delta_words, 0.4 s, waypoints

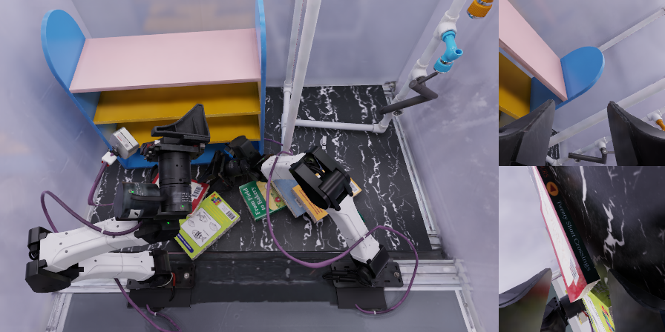R -169 928 478, -88 48 3, 47 87 -14, 58. L -128 467 392, -9 -26 96, 52 -84 -18, 55. Camera 963, -2 86 51, 100 3 0

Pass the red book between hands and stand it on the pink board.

R left 13 down 11 near 6 tipnear 1 ccw 1 open 1 L right 0 open 1
